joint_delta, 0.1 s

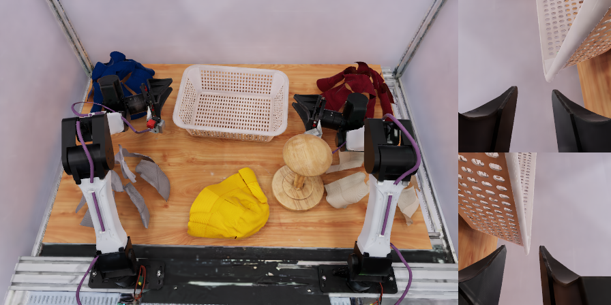R joints -2 129 66 52 -72 -100, 512 -171 107, 33 94 -5, 1 5 100, 37. L joints 9 129 79 28 74 113, 554 235 132, 40 -91 -9, 0 10 -99, 38. Camera -170 13 951, 51 3 -86, 2 -100 -2

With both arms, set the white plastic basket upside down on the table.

R500501499497504499499 L503529506530532483499
